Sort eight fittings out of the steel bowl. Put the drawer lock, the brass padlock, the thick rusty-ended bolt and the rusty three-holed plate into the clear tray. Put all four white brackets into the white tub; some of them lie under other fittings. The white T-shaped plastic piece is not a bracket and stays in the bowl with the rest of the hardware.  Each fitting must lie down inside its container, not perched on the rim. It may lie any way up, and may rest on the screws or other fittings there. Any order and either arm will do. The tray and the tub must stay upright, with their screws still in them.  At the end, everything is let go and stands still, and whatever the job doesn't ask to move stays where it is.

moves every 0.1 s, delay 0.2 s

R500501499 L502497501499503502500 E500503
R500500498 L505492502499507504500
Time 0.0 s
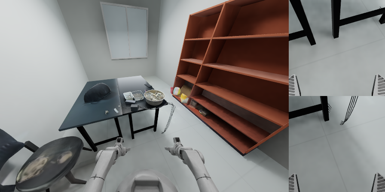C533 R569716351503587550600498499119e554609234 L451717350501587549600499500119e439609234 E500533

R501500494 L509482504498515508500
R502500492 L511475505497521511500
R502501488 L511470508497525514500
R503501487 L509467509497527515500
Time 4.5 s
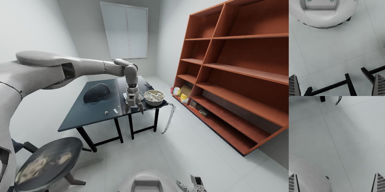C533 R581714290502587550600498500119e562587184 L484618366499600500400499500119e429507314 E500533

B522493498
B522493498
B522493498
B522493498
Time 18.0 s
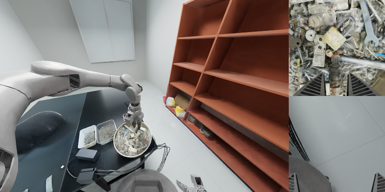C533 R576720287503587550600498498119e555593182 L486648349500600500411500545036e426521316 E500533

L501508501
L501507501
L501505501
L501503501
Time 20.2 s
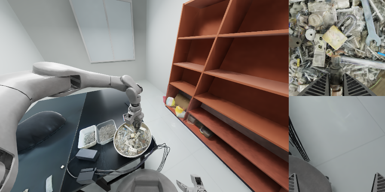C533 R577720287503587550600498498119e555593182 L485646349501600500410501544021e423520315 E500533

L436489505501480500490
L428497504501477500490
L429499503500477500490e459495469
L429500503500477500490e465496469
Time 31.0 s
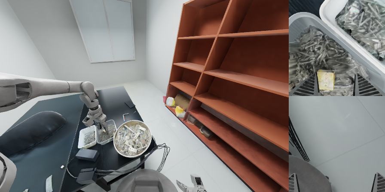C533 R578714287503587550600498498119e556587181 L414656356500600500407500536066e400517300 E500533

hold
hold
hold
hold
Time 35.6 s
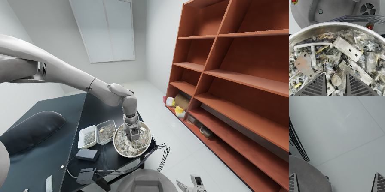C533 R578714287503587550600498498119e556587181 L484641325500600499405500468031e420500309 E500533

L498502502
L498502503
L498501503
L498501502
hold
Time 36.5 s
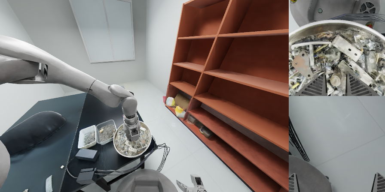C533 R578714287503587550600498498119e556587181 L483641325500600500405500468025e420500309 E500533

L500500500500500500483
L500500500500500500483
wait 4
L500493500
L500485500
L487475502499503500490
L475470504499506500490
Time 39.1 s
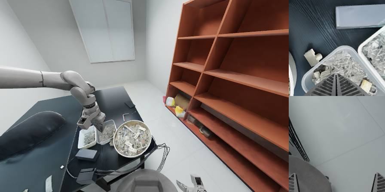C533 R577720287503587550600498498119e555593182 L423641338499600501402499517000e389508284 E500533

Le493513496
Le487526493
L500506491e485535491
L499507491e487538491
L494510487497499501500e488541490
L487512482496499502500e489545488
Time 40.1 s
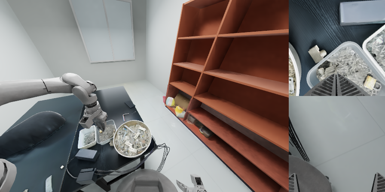C533 R577720287503587550600498498119e555593182 L426640340501600502402500518000e385522282 E500533

L487501495e493543485
L486501494e493540485
L485501494e493536485
L488504492e494531487
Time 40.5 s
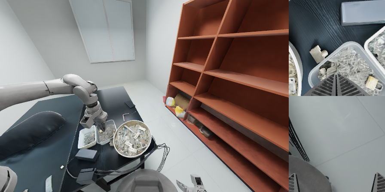C533 R577720287503587550600498498119e555593182 L426640340500600502402500518000e384527281 E500533

L491505492e496523490
L494502495
L495499499
L497494505
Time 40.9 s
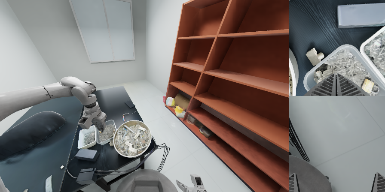C533 R577720287503587550600498498119e555593182 L424642337500600499402500517000e383533279 E500533

L497492507
L497492507
L497492507
L498493507
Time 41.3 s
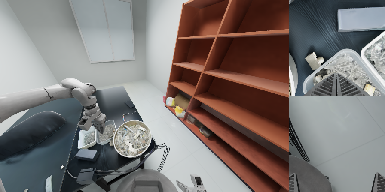C533 R577720287503587550600498498119e555593182 L424643337499600499402500517000e383534279 E500533

L499494507
L499496505
L499497503
L500498502
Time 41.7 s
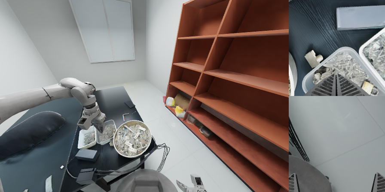C533 R577720287503587550600498498119e555593182 L423641338499600500402499517000e383534278 E500533

L500499502
hold
hold
L501501499501498498525
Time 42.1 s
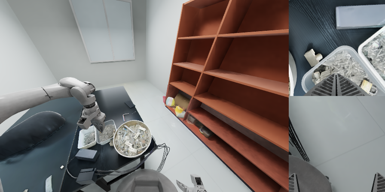C533 R577720287503587550600498498119e555593182 L423641338499600501401499517000e382534277 E500533

L501503497502497496525
L499507493504492492518
L499510489505488488500
L497514485501487487500
L494516483500491492500
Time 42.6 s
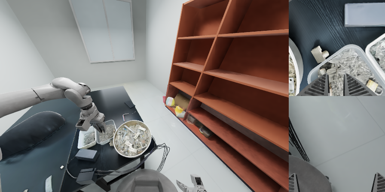C533 R577720287503587550600498498119e555593182 L426641338512599508401511509023e380533270 E500533

L497524474499490489500e498518462
L501528468499487484500e495535449
L500530464499484479500e494556437
L500532460499480474500e495569429
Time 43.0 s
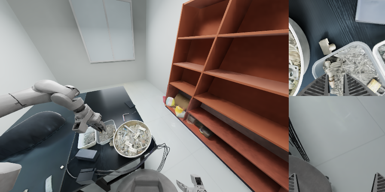C533 R577720287503587550600498498119e555593182 L426641339521597514402521501023e378538259 E500533

L495535455498477471500e498572423
L491540453496476470500e503566426
L493543454494478472500e508556438
L510543469494486480500
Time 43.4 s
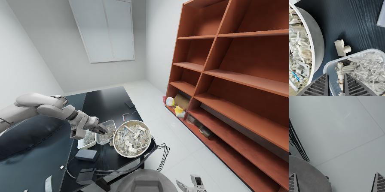C533 R577720287503587550600498498119e555593182 L427646334545586523414549485023e378554245 E500533

L521534493498492487500
L519525503499496493500
L515517507500498497500e500501506
L507508507e497492505
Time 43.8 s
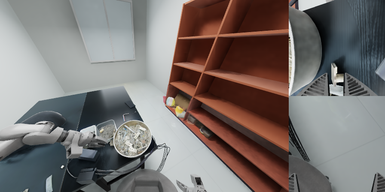C533 R577720287503587550600498498119e555593182 L432661325559577525429564470023e381568233 E500533

L499505502
L498503500
L499502500
L499502500
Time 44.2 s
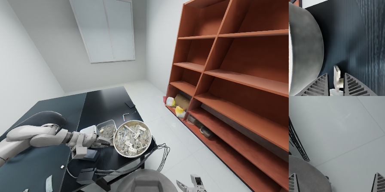C533 R577720287503587550600498498119e555593182 L434662327559576526430565470023e381569234 E500533

L499502500
L499502500
hold
hold
hold
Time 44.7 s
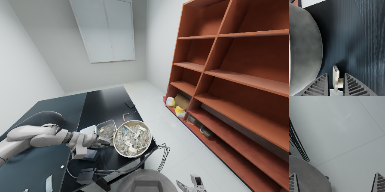C533 R577720287503587550600498498119e555593182 L434663327559577526430564470023e381569234 E500533

L502502501
L503505501
L504505503e496489506
L505504503e494484508
L501505502
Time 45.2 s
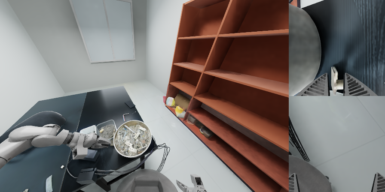C533 R577720287503587550600498498119e555593182 L435664327559577526430564470023e381569235 E500533

L502506501
L504505502
L504504503e497489508
L504503503e496486509
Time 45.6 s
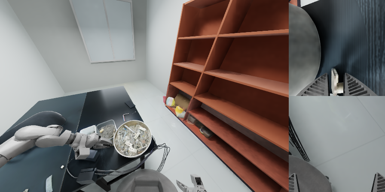C533 R577720287503587550600498498119e555593182 L436667328559577526429564470023e379565237 E500533

L500504502
L501503501
L502502502
L502502502e499495506
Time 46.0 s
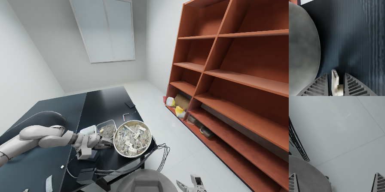C533 R577720287503587550600498498119e555593182 L438668328559577526430564470023e379562239 E500533

L502502502e499494506
hold
hold
hold
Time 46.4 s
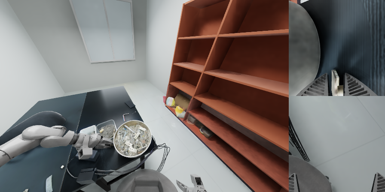C533 R577720287503587550600498498119e555593182 L438669329559577526429564470023e378561240 E500533

hold
L501500500500500500476
L501500500500500500476
L500500500500500500493
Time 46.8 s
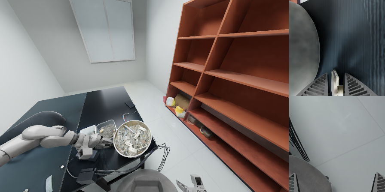C533 R577720287503587550600498498119e555593182 L438669329559577526429564470007e378561240 E500533

L499501500499500500494
L499501500499500500494
L498501499
L498501498
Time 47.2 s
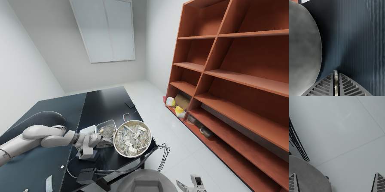C533 R577720287503587550600498498119e555593182 L439668329559576526430565470007e378561240 E500533

L498501498
L499501498
L499501499
L499501499
L499501499
L499501498
L499501498
L500500494
L500498490
L500492487500500501494
L500486487
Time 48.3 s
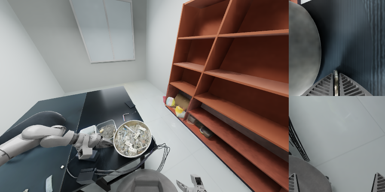C533 R577720287503587550600498498119e555593182 L438668328559577526429564470007e378560239 E500533

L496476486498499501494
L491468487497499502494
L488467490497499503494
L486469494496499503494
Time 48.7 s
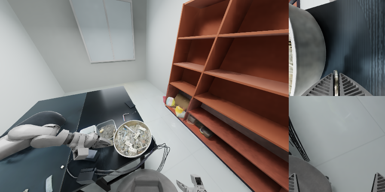C533 R577720287503587550600498498119e555593182 L435658325556579527428562468007e377555234 E500533

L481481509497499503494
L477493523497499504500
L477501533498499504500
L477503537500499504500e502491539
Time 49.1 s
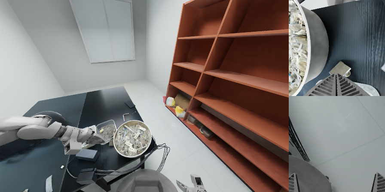C533 R577720287503587550600498498119e555593182 L428651327552582524426557464000e376548236 E500533

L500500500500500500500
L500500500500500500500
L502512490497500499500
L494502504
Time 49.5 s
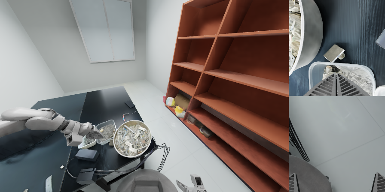C533 R578714287503587550600498498119e556587181 L426646332549584523425554463000e378539244 E500533

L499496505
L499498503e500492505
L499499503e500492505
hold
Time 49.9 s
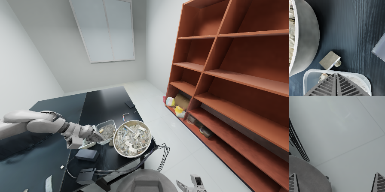C533 R578714287503587550600498498119e556587181 L426648331550584522425554462000e378539245 E500533

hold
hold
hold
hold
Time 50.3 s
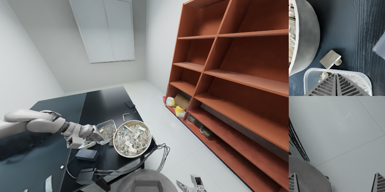C533 R578714287503587550600498498119e556587181 L425648331549584521425554462000e378538245 E500533

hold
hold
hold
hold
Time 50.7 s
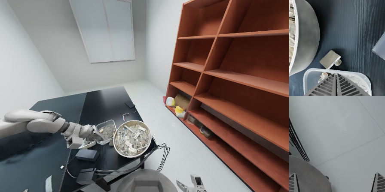C533 R578714287503587550600498498119e556587181 L425648332549584521425554462000e378538244 E500533

hold
L502499499498496499500
L504499498497492499500
L509500494494488497500e499518478
L512501491493485496500e500523473
L514497496494483496500
L514499494494483496500
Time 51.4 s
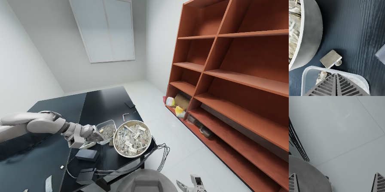C533 R578714287503587550600498498119e556587181 L427648331547585524432552448000e378541239 E500533

L513501491493483496500
L512500492493483495500e504516475
L512500492493483495500e504515477
L513497495494483495500
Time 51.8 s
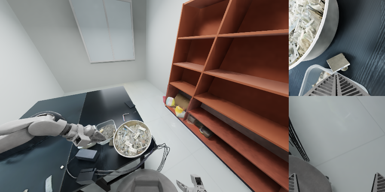C533 R578714287503587550600498498119e556587181 L430647329544585527449549429000e378546230 E500533

L513498495494483495500
L513499494494483495500
L513500494494483495500
L514501494494483495500
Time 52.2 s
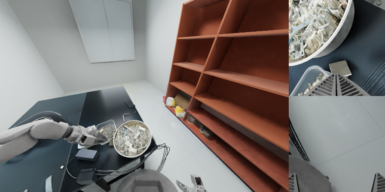C533 R578714287503587550600498498119e556587181 L434646328542585531467546417000e379550223 E500533

L514504496495486495500e501500493
L514507496497490496500e500499498
L512508496497493497500
L511507497497494497500
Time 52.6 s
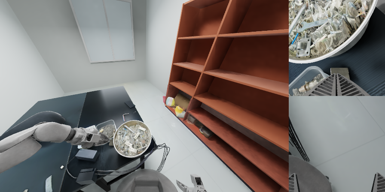C533 R578714287503587550600498498119e556587181 L437647328540585534488542410000e381552219 E500533

L509503499498496497500
L508502501
L508504501
L507505501
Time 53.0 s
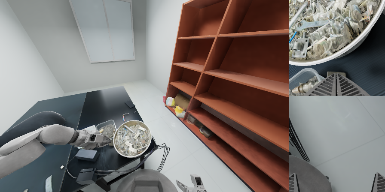C533 R578714287503587550600498498119e556587181 L440650327539585535496539408000e381552219 E500533

L505505501
L504504501
L504504501
L504503501
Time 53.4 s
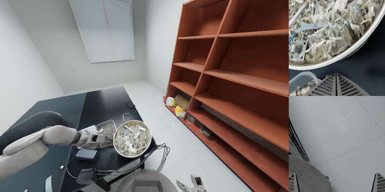C533 R578714287503587550600498498119e556587181 L442652328540585534496539408000e381553221 E500533

L503503501
L503503501
L503503501
L503503501500499500500
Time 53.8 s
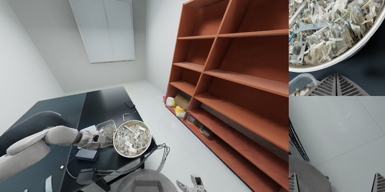C533 R578714287503587550600498498119e556587181 L443653328540585534496539408000e380553222 E500533

L502503501
L503502500
L503502500
L503502500
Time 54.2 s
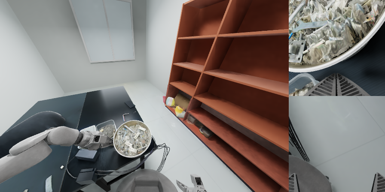C533 R578714287503587550600498498119e556587181 L443654328540585535497539408000e380554222 E500533

L503502501
L503502501
L502502501
L502503500
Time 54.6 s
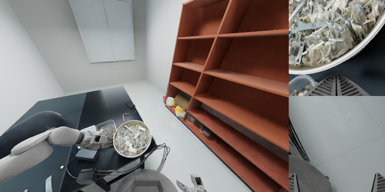C533 R578714287503587550600498498119e556587181 L444655329540585535497539408000e380554223 E500533

L502503500
L503502500
L502501500
hold
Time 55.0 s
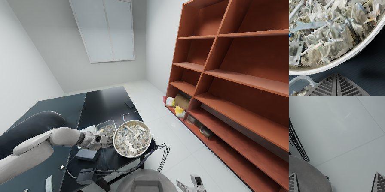C533 R578714287503587550600498498119e556587181 L444655329540585535497539408000e380554223 E500533

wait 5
L501501500
L501501501
L501502501
L501502501
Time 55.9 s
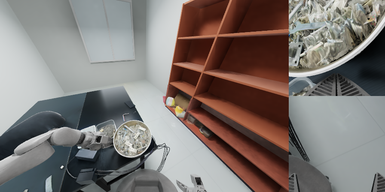C533 R578714287503587550600498498119e556587181 L445656329540585535497539408000e380554224 E500533

L500502501
L500502502
L500503501
L500502501
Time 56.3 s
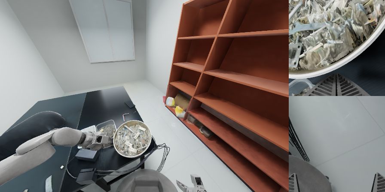C533 R578714287503587550600498498119e556587181 L445657329540585535497539408000e380555225 E500533

L500502501
L500502501
L500503501
L500503501
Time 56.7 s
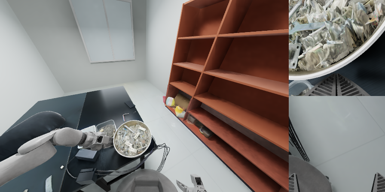C533 R578714287503587550600498498119e556587181 L446657329540585535497539408000e380555225 E500533

L500502502
L500502502
L500502502
L499502501
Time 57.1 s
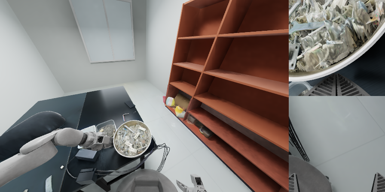C533 R578714287503587550600498498119e556587181 L446658330540585535497539408000e380555226 E500533

L499502501
L500503501
L501503501
L500502502
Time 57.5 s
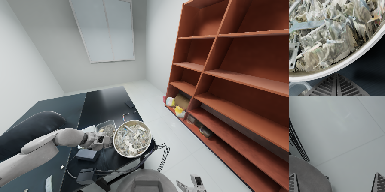C533 R578714287503587550600498498119e556587181 L446659330540585535497539408000e380555227 E500533

L500502502
L500502501
L500503501
L500503501
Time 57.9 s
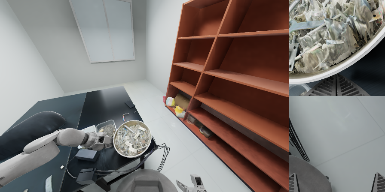C533 R578714287503587550600498498119e556587181 L447660330540585535497539408000e380556227 E500533

L500502502
L500502501
L499502501
L500503501
